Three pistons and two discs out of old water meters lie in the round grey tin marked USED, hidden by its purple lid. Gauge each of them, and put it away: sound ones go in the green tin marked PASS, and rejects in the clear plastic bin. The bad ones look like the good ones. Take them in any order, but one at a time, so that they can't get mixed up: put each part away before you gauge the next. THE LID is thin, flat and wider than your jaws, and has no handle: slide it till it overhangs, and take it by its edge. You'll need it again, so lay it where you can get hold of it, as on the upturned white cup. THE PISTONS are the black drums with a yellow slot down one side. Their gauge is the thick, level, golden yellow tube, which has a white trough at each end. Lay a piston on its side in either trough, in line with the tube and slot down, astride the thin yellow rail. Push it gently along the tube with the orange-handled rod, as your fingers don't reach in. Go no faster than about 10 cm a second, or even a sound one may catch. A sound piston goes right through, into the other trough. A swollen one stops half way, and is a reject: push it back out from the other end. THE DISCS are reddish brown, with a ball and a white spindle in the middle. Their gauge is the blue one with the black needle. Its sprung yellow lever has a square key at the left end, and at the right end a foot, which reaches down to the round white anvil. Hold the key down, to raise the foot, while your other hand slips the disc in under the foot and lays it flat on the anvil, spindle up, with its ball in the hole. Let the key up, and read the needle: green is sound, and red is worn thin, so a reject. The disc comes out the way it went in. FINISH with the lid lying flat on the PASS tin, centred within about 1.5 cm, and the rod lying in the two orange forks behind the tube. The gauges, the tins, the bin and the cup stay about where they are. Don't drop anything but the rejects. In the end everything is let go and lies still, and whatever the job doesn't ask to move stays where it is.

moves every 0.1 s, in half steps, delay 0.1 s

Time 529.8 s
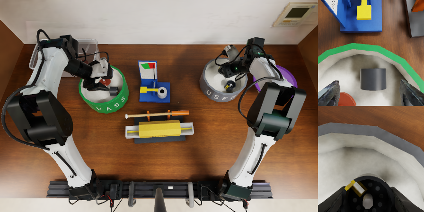C566 R578681378479585548592500540044 L445660345557582505499507400062

R497476476498558504490
R497476478500556504490
R501480478502550500490
R503482480502542496490
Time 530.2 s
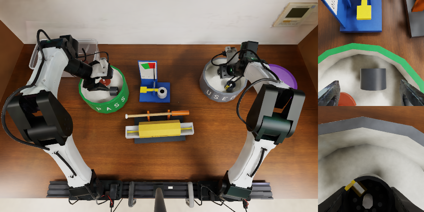C566 R577683376490585551599502515044 L445660345557582505499507400062

R503486482500530494490
R503488486500520496490
R501488488500512496490
R499490488500508498490
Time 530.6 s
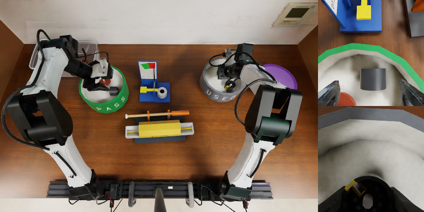C566 R577684375497586551600502503044 L445660345557582505499507400062

R497496488
R495502488498504498490
R495508486
R493510486
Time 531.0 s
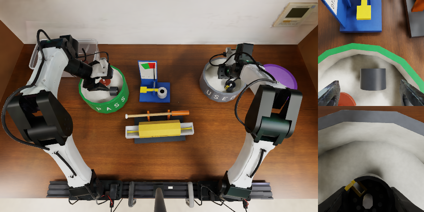C566 R578684375499586552600501500044 L445660345557582505499507400062

R493510486
R493512484494502500490
R491512482494502500490
R491512484494502500490
R493510484494502500490
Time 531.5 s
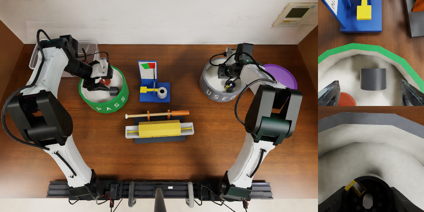C566 R578684376499585552600501500044 L445660346557582505499507400062

R493510484
R495506486
R498502492
R500498494
